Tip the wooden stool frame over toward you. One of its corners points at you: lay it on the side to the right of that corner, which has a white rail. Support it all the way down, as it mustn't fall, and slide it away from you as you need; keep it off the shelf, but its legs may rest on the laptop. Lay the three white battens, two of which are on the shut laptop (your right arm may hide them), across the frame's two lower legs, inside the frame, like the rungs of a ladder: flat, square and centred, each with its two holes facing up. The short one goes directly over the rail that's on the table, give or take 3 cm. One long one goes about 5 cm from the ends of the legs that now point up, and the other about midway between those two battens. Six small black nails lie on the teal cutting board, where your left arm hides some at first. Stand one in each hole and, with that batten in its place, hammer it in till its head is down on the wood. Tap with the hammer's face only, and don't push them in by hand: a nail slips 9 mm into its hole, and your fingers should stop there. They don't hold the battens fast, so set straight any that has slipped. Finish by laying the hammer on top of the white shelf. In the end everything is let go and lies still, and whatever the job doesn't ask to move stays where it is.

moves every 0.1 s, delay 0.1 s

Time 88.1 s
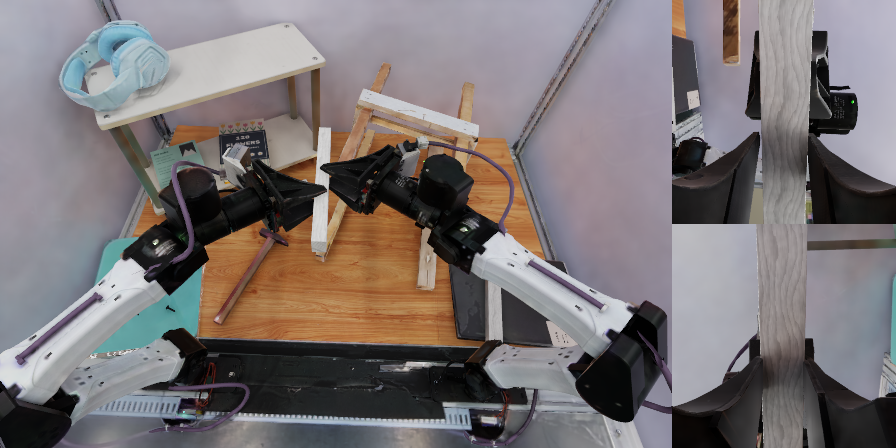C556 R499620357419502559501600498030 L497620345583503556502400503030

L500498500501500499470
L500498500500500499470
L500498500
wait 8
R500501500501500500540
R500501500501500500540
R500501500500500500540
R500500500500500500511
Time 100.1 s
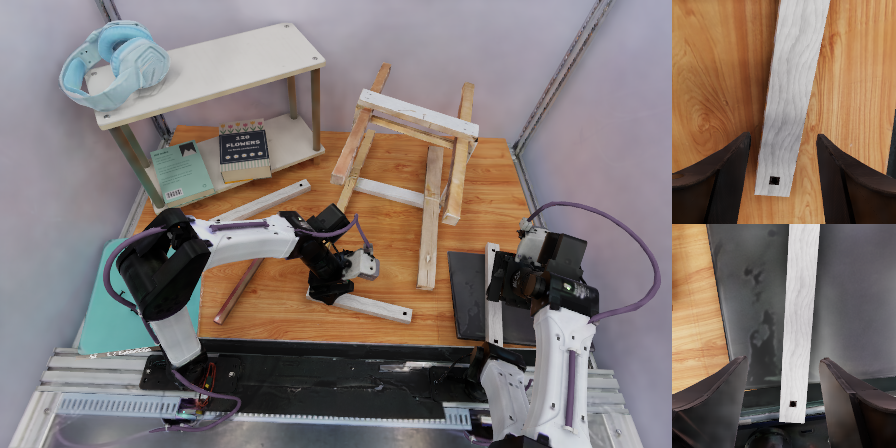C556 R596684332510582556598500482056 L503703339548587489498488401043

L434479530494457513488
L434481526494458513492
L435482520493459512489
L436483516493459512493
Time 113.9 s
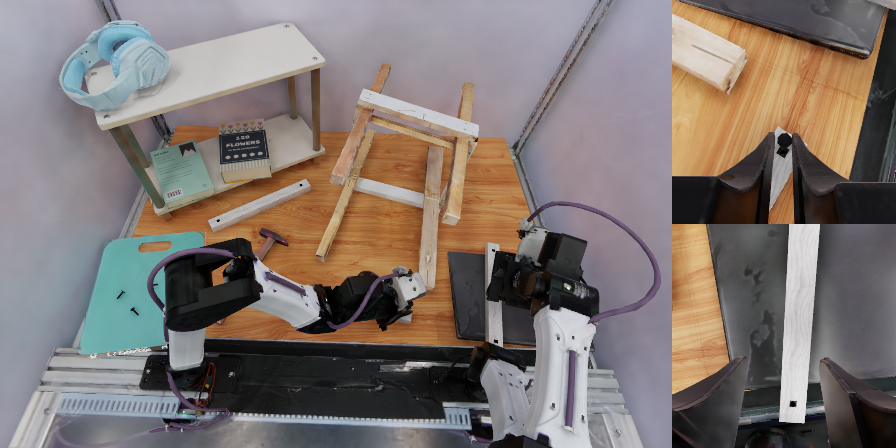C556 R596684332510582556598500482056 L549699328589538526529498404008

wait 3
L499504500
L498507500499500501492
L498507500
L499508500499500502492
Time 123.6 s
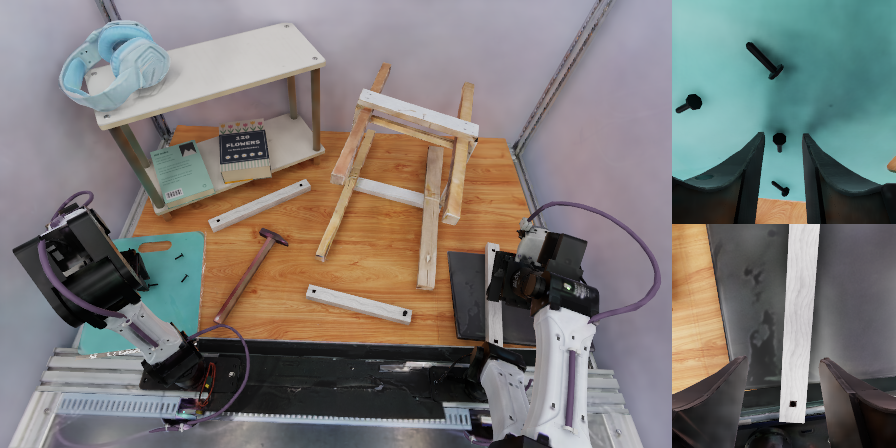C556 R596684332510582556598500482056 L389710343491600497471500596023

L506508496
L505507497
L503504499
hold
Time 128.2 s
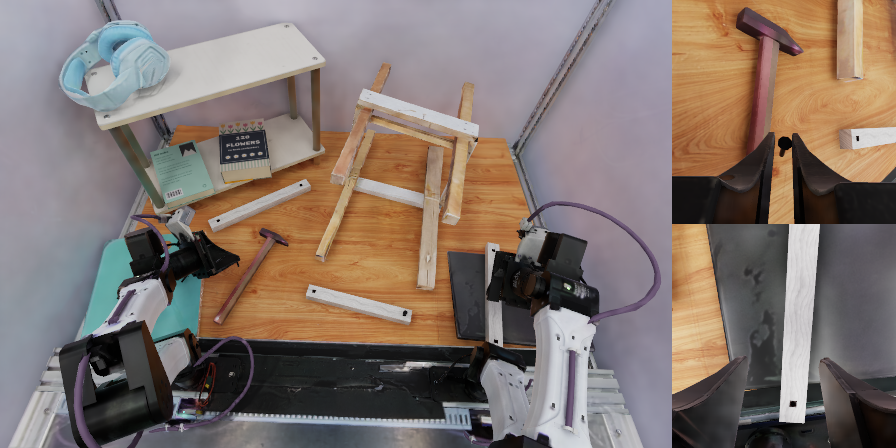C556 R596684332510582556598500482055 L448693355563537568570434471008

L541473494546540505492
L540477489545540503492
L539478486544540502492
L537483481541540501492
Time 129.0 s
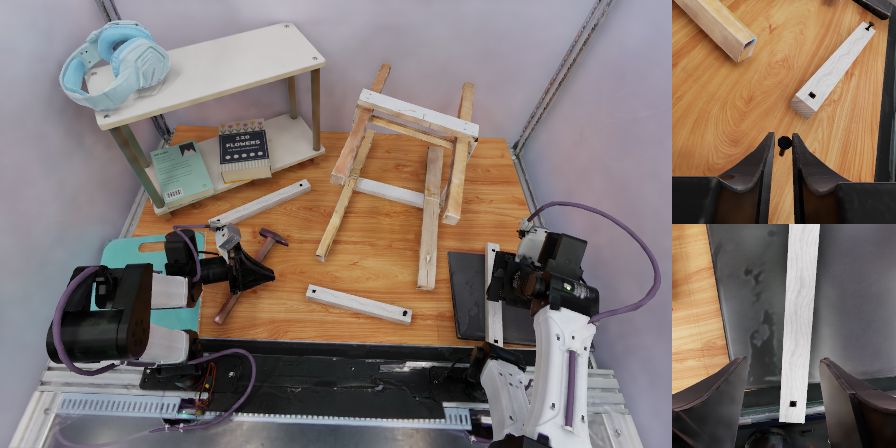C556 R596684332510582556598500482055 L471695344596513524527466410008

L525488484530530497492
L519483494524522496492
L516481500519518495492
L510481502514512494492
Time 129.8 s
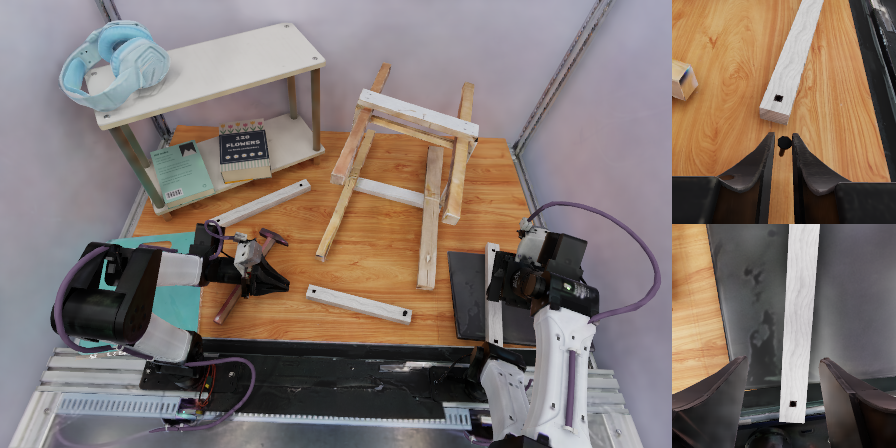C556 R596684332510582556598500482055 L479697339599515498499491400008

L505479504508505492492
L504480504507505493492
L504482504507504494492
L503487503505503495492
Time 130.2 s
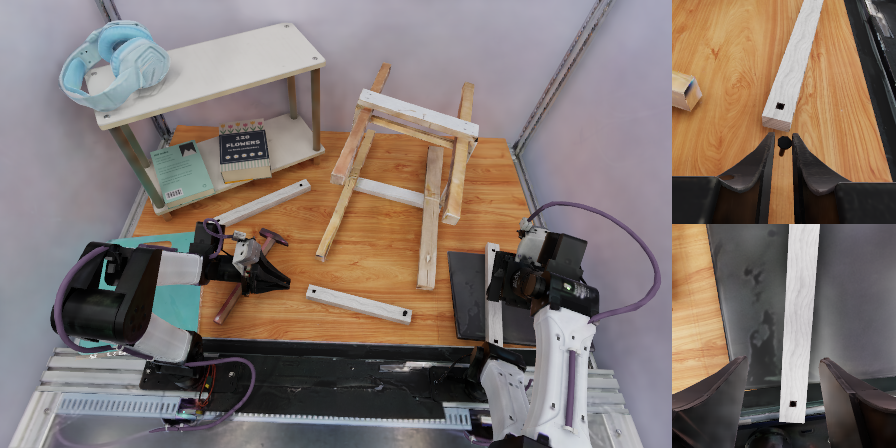C556 R596684332510582556598500482055 L479694340599511496497494400008

L501493498501502497492
L500497498
L500500498
hold
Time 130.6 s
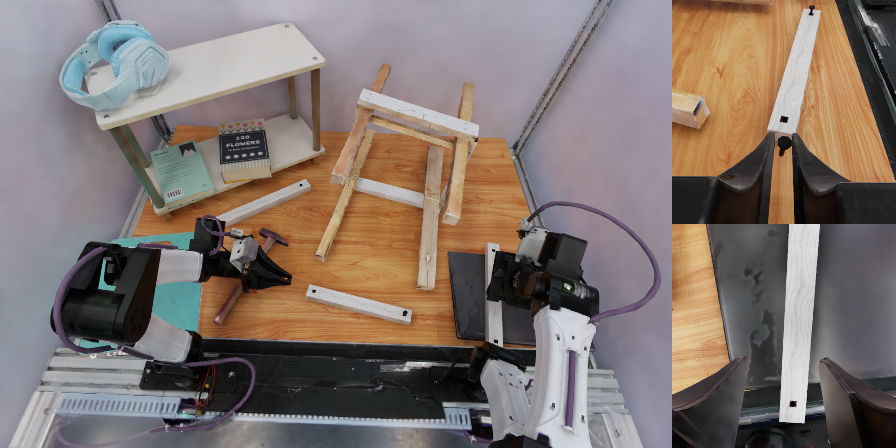C556 R596684332510582556598500482055 L480692340600508494494498400008

hold
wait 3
L514502501497499501492
L525503501495499501492
L525504501495498501492
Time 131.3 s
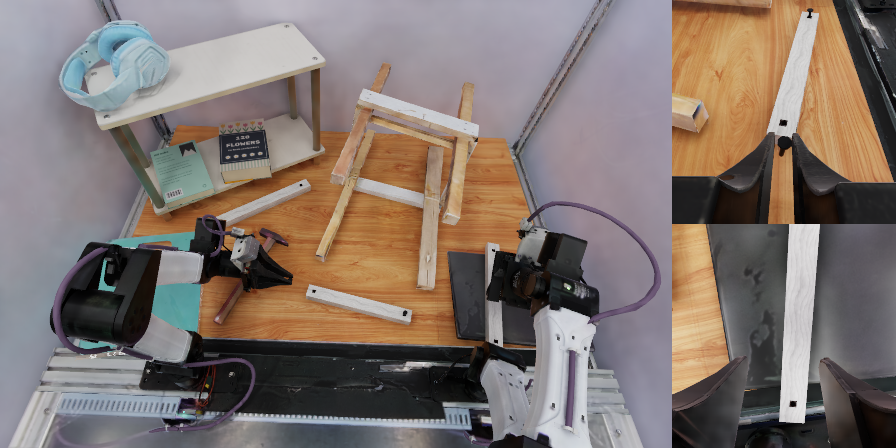C556 R596684332510582556598500482055 L481691340600507493493498400008

L525504508495495501492
L524502512496493500492
L521501513497493500492
L517501511498492500492
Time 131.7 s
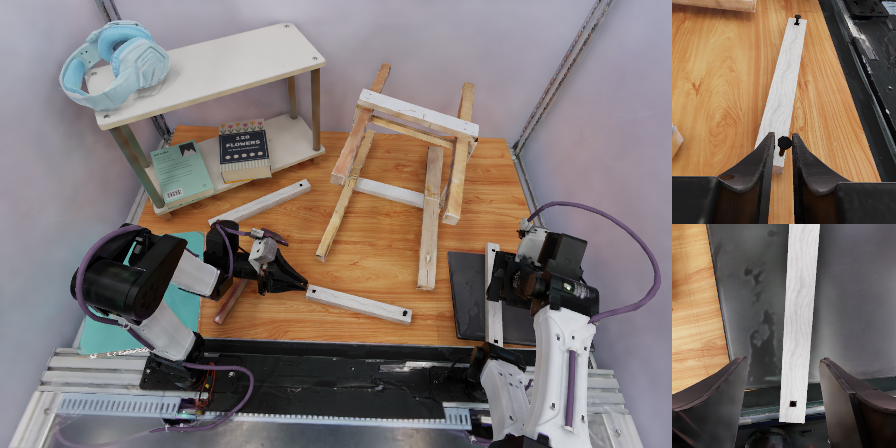C556 R596684332510582556598500482055 L490693338599507488488491401008

L510504510499492500492
L506508509499493500492
L502513508499493501492
L501514507499494501492
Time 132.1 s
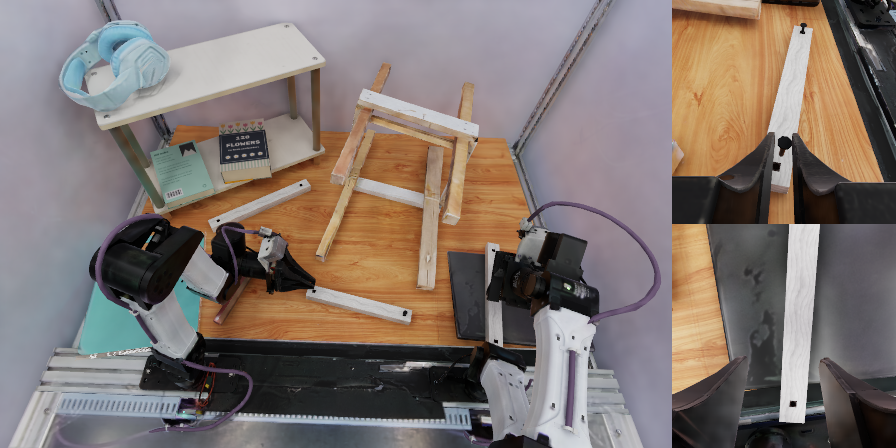C556 R596684332510582556598500482055 L493693339599506489490490401008

L500513506500494501492
L500514505499495501492
L500511504499495501492
L499509503499495501492
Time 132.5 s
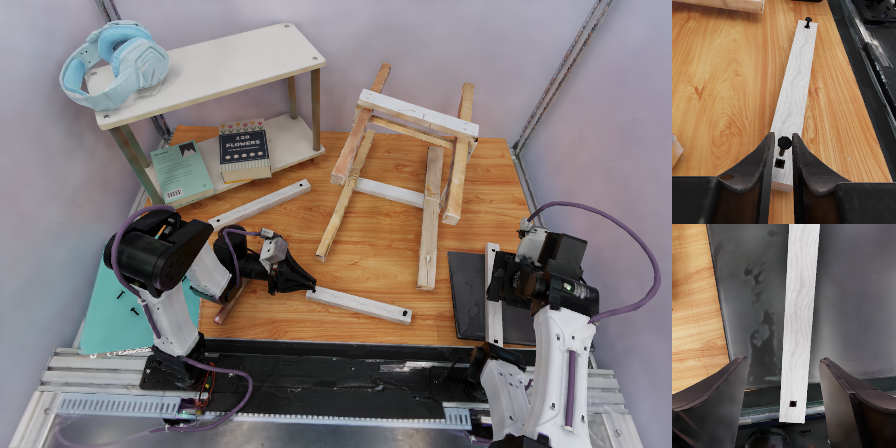C556 R596684332510582556598500482055 L494696340599506490491490401008

L499506503500495501492
L499506503499495501492
L499507503498495501492
L499508502498495502492
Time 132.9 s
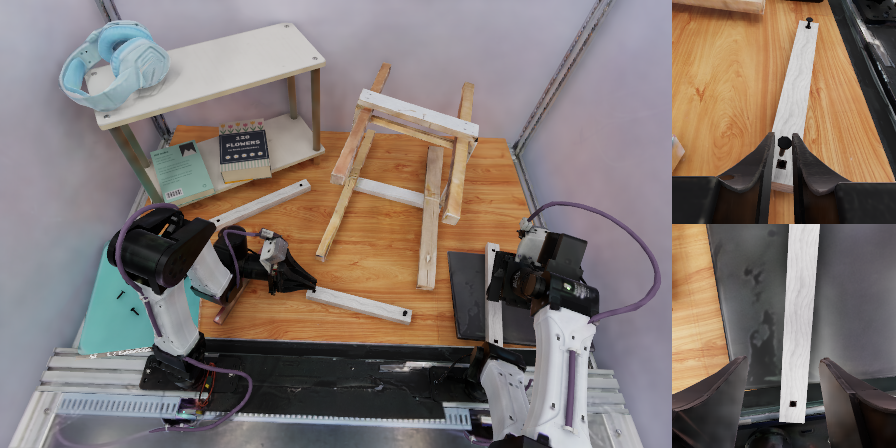C556 R596684332510582556598500482055 L494696340599506490491491401008

L499507502498496502492
L499504501499497501492
L499502502
hold
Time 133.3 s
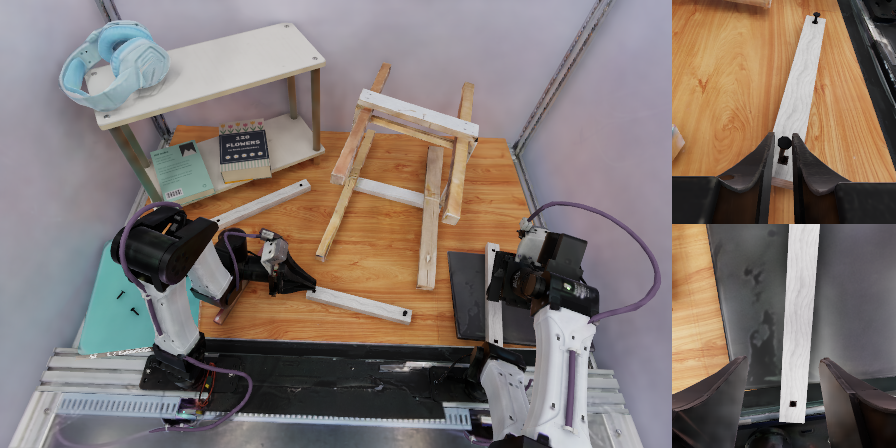C556 R596684332510582556598500482055 L494698341600507494495489401008

hold
hold
hold
L500502499
L500505498498501501492
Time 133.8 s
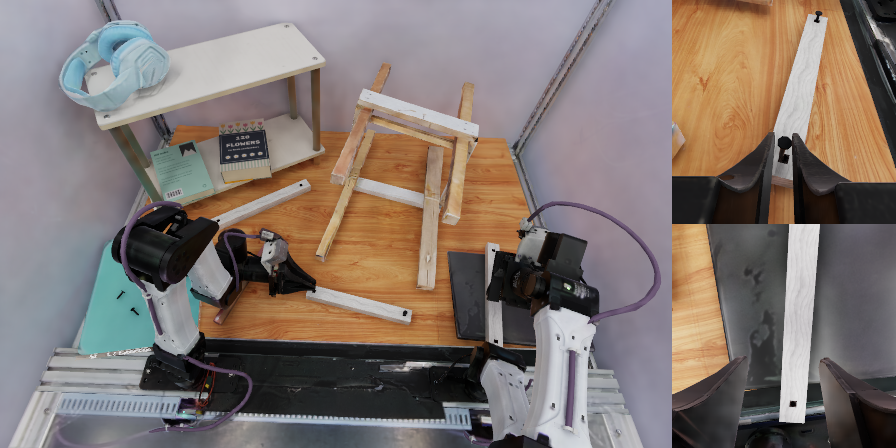C556 R596684332510582556598500482055 L494698341600507495495489401008

L500506498
L500507498497501501492
L500509497496501502492
L500508497496501501492
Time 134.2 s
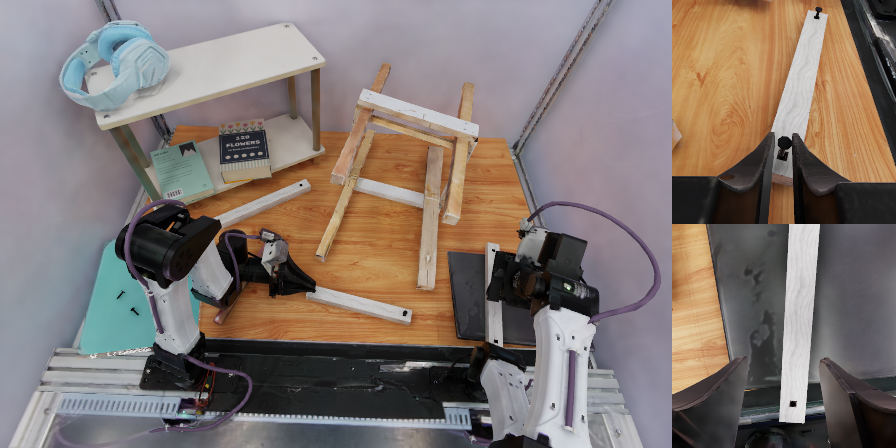C556 R596684332510582556598500482055 L494699341600508494495488401008

L500504498
L500504499
L500502498
hold
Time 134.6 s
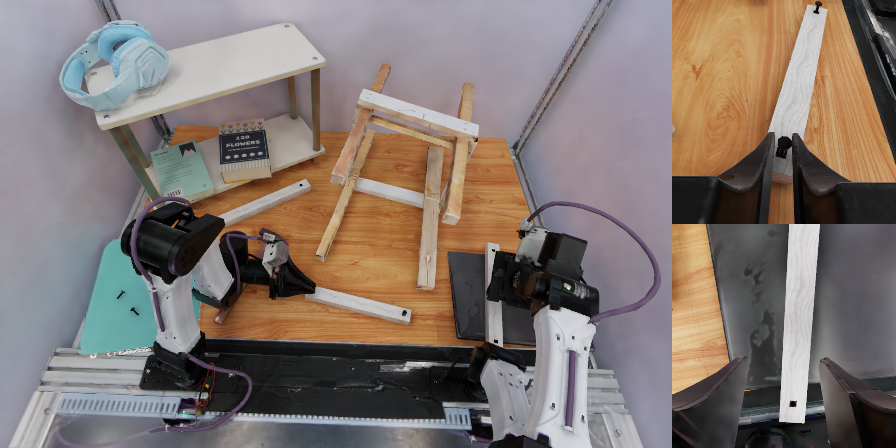C556 R596684332510582556598500482055 L494701340599508494496485401008

hold
hold
R491501498502492499500 L500500499500500500516
R482502497505484499500 L500500499500500500516
R475505492509480497500 L496496494496502501514
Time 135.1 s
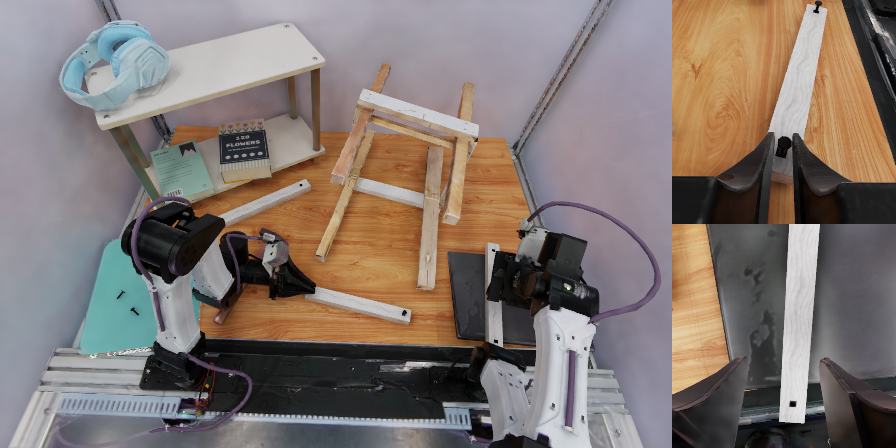C556 R596684332510582557599500483055 L494701340599508494496485401016

R469509488511478497500 L492492488493504503500
R465511488511474495500 L486485499490500504507
R463512489510471494500 L481478512491495504507
R457511498508468494500 L471487543491485507525
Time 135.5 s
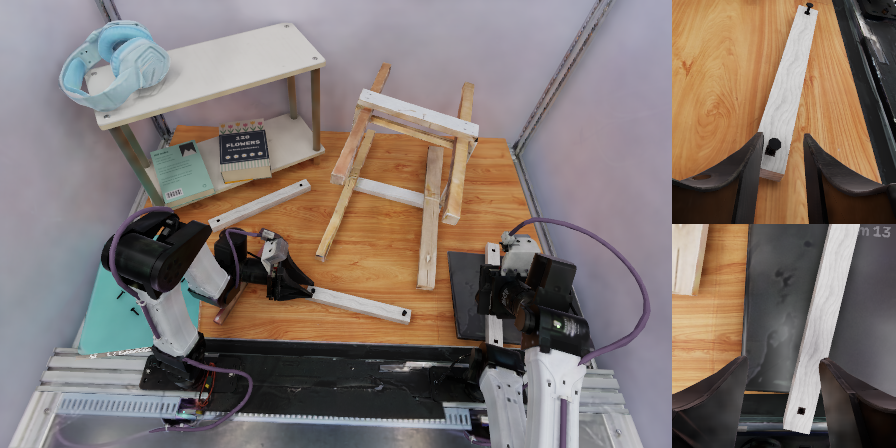C556 R589684330503573569600496500055 L492699338599510493495479402025

R454508505509467493500 L465496567491477511520
R449505512507466495500 L455505575496476519516
R446502518506468497500 L446510573501476527500
R444502520503469496500 L439510566505479534500
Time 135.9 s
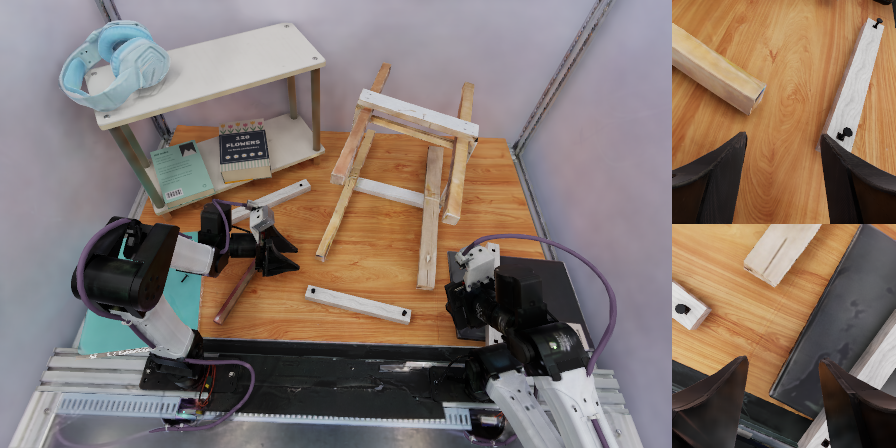C556 R570687329473568568588489546055 L481695360597520515520474405050

R439506519500468493500 L433509561507480539500
R436511512495467489500 L432508552507482542500
R437512507493468486500 L431507546507484544500
R431504508492469487500 L434506538505486544500
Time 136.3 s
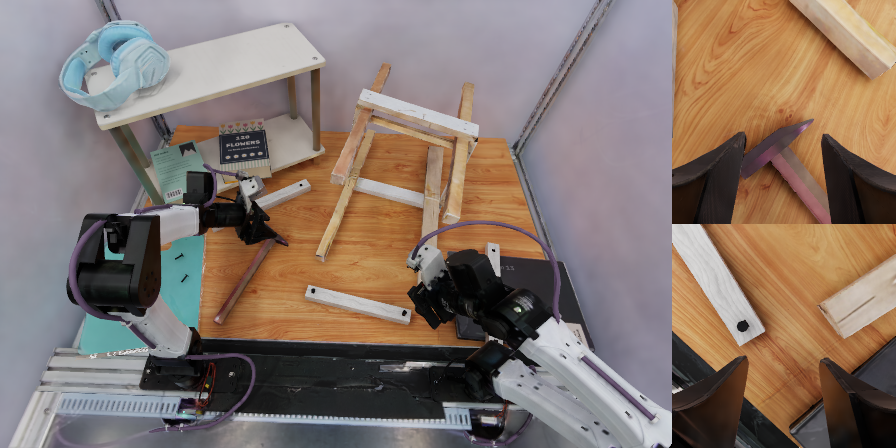C556 R552693330459578548565488575055 L463695381580547537546492411051

R423497510492469488500 L436505535504487544500
R429495508492473489500 L444503531504489538500
R439498503490476489500 L452502528503491533500
R453496502494483494500 L467499522503494523500
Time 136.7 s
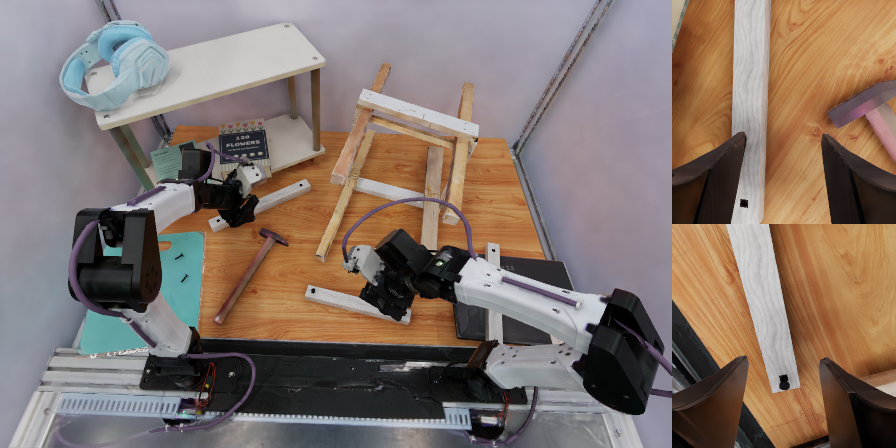C556 R531696332464590523537491592055 L448695392552570549555516418051

R463495503496489496500 L479496519503496515500
R480496499498493498500 L488494514503498509500
R491496497498496499500 L493494510503500506500
R498497495498497499500 L496493509503501504500
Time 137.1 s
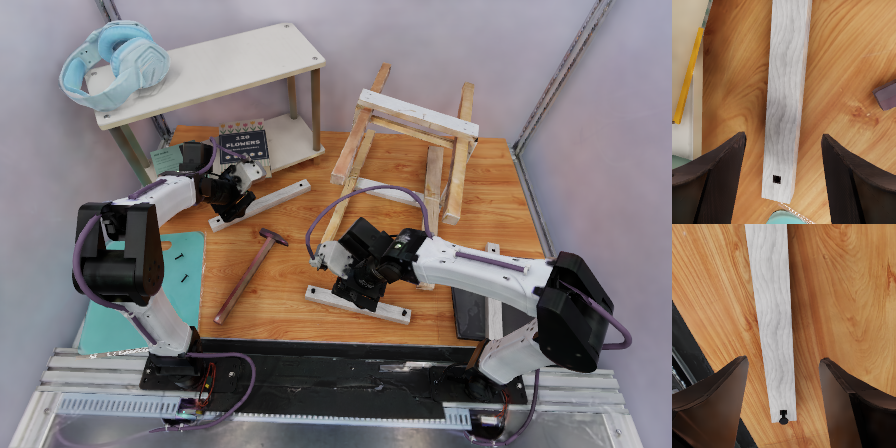C556 R520696335466592517528493596055 L441696395540576551557523421051

R499497495499497499500 L498493508503502504500
R499497495499497499500 L499493508503502503500
R499497495499497500500 L499493508503502503500
R499498496499497500500 L499493507503502502500
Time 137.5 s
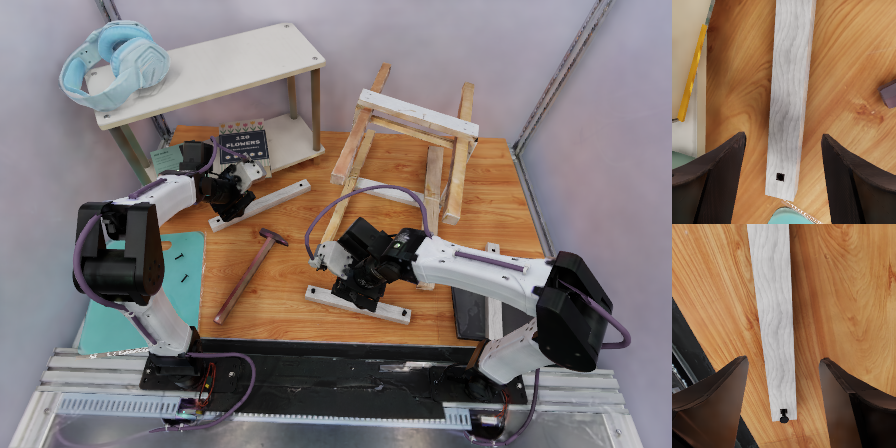C556 R520696334466593517528493596055 L441695396538577552557525421051

R499499497 L499496504
R499499498
R499499499
hold
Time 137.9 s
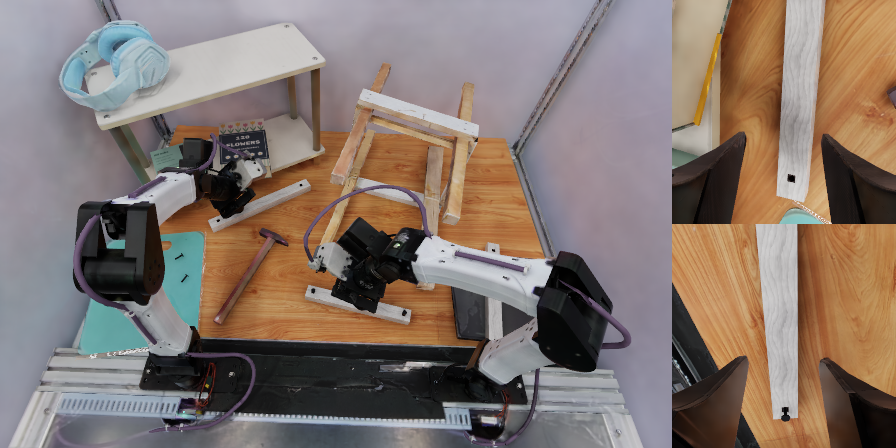C556 R520695333466593515525494597055 L441694397538576553555528421051

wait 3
R498511502498500497500
R496520503496499494500
R496521503496499494500
R497523502496499493500
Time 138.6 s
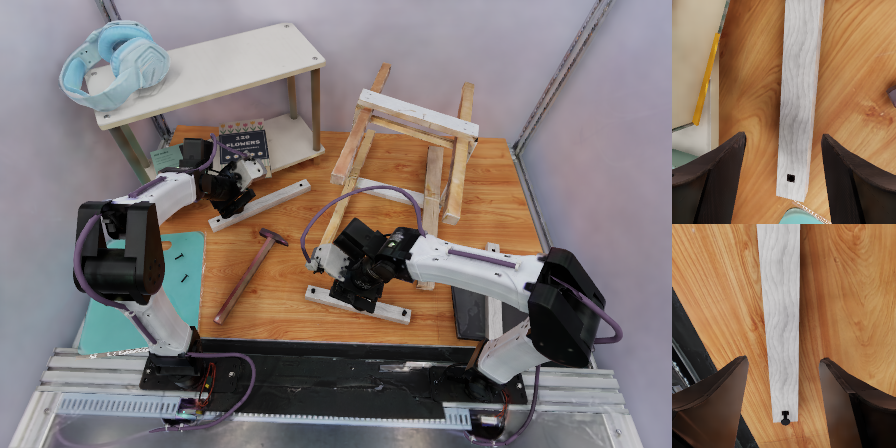C556 R519698334469594513525495597055 L441694397538576553555527421051

R497519502497499495500
R496517503497499496500
R497513502498499497500
R497512502499500498500
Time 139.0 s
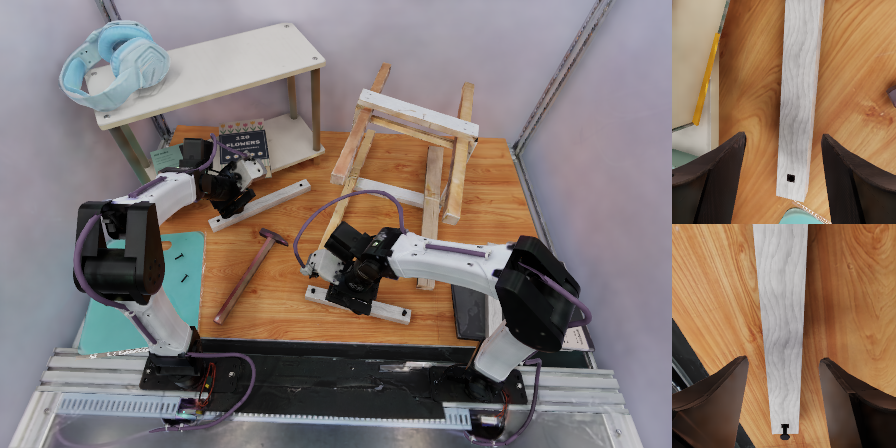C556 R519703334475596508524498597055 L441694397538576553555527421051

R496509502499500499500
R496510503499500498500
R496511502
R496512502499500498500
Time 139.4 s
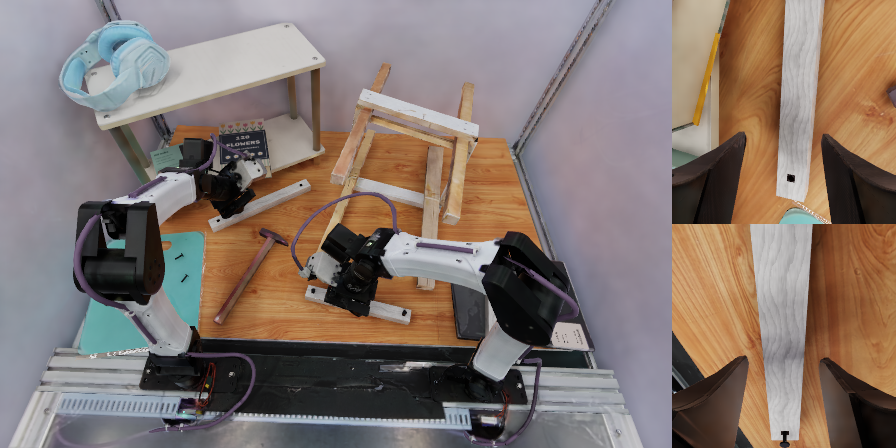C556 R519707334478597506523499597055 L441694397538576553555527421051

R497511502499500498500
R497509502
R497506502
R497503502
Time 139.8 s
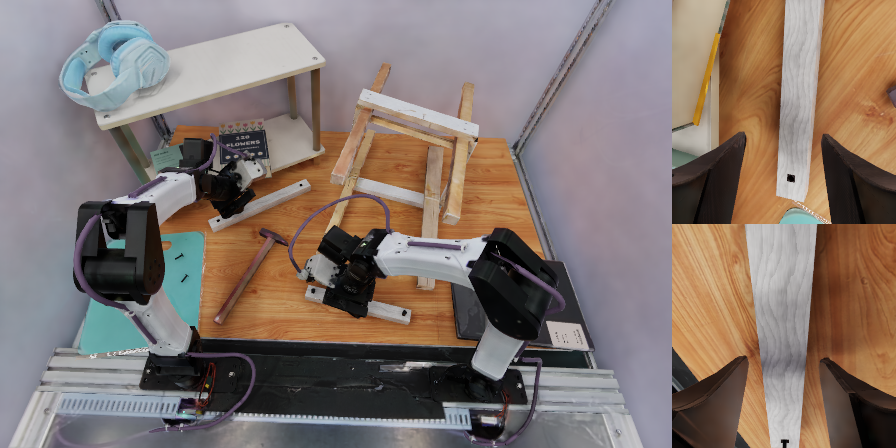C556 R518709334481598504523500597055 L441694397538576553555527421051

R497502502
R497502502
R497502502
R498502501
R499502501
hold
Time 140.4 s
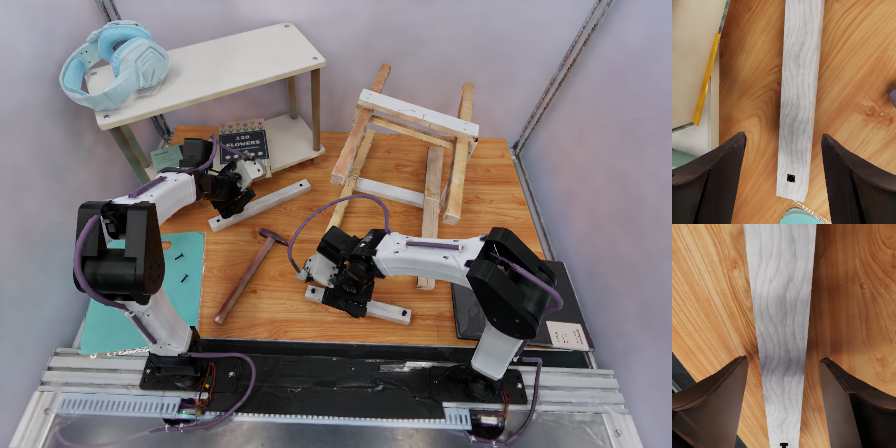C556 R518710334481598504523500597055 L441694397538576553555527421051

hold
hold
hold
hold
R502501500500500500460
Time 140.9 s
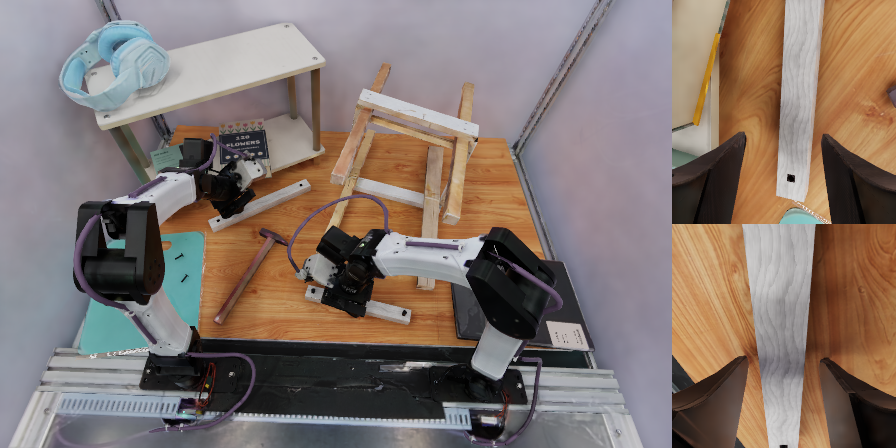C556 R517710334480598505523500597055 L441694397538576553555527421051

R501501500500500500460
R501501500500500500460
R502501500500500499471
R502501500500500499471
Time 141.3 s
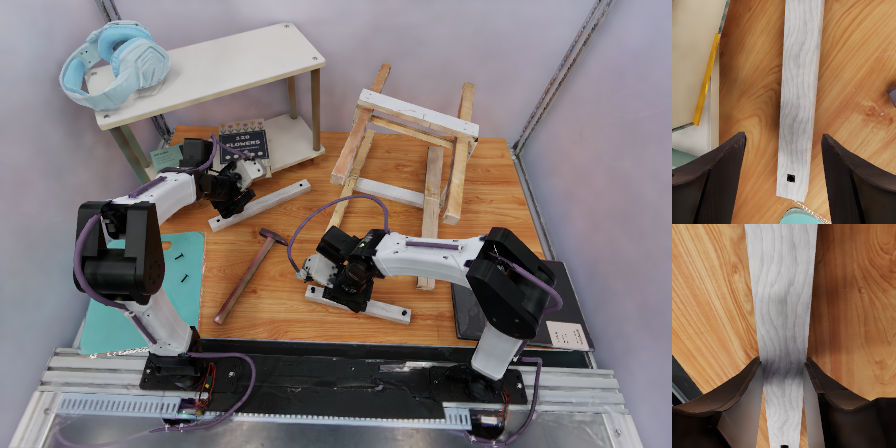C556 R517710334480598505523500597030 L441694397538576553555527421051

R502501500500500499471
R508492495498500497490
R513484491496500494490
R514468496498499495490
R513454503502499496490
R522443527514497498490
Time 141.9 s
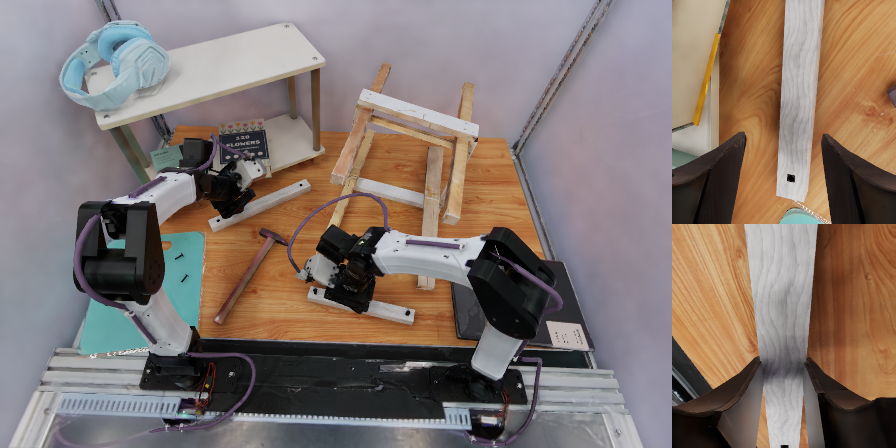C556 R519707333484599502522502597030 L441694397538576553555527421051

R534436548525496499490
R540441569531497499490
R541449583534499499490
R533465592531499498490
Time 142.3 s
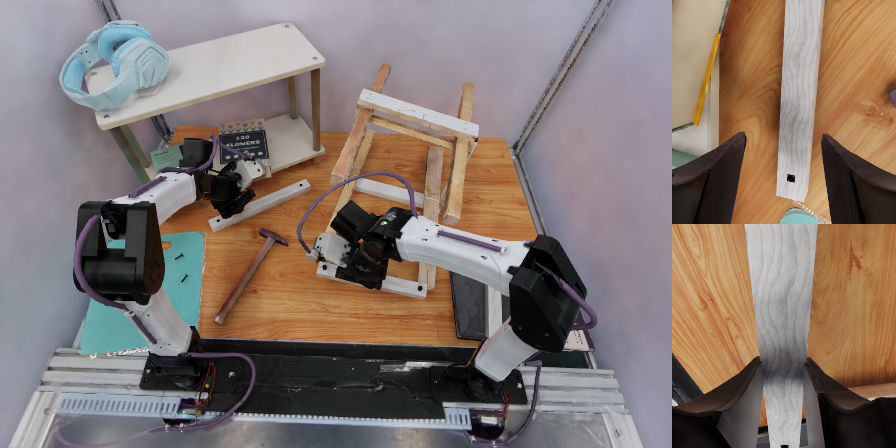C556 R526693346482596520521483596030 L441694397538576553555527421051

R524475597530499497490
R515483601527499497490
R508490603524499497490
R507497597519499497490
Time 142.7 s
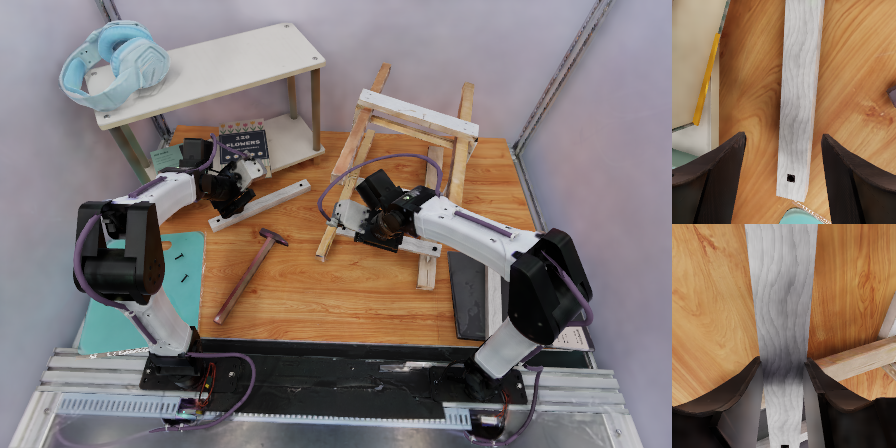C556 R535690371486590541522462590030 L441694397538576553555527421051

R509499591516500497490
R509498575512500499490
R508497562509500501490
R507494545508501501490
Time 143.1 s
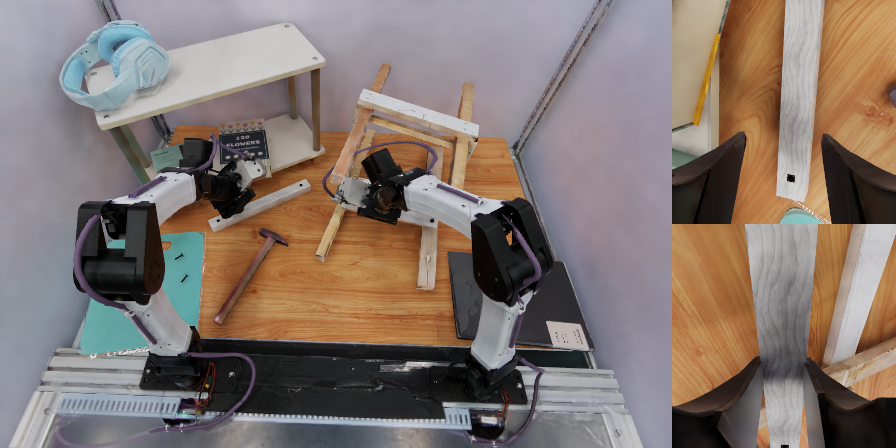C556 R539696394491587548521455587030 L441694397538576553555527421051

R505491535507502502490
R501488524506501502490
R500487518506501502490
R500487514505500502490
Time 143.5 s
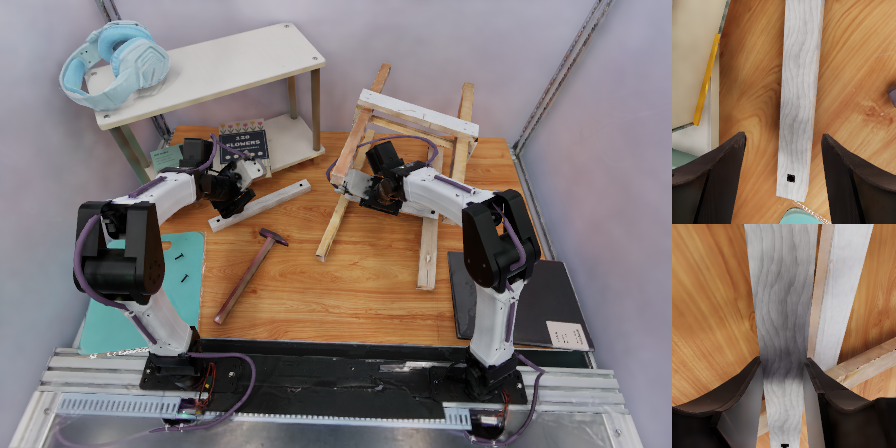C556 R541698402492587549522454586030 L441694397538576553555527421051

R500487513505501502490
R500487512505501502490
R500487512505501502490
R500488511505500502490
